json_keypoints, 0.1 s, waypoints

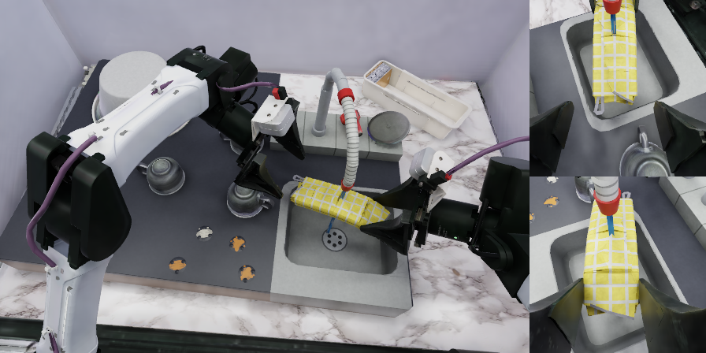R 255 -182 168, 42 85 -32, 90 -44 -1, 57. L 330 -35 184, -42 -83 -37, -89 45 1, 86. Camera 3 1 695, 52 1 -85, 1 -100 0
{"right": {"points": [205.1, -283.8, 206.6, 220.5, -164.6, 168.6, 289.9, -198.9, 167.8]}, "left": {"points": [380.4, 64.0, 228.4, 282.6, -11.5, 184.2, 377.4, -59.1, 182.9]}}

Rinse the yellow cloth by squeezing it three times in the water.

{"right": {"points": [205.8, -283.9, 207.9, 239.5, -173.9, 169.2, 272.1, -190.1, 168.6]}, "left": {"points": [367.6, 40.8, 207.8, 270.0, -34.8, 163.1, 365.8, -82.1, 161.2]}}
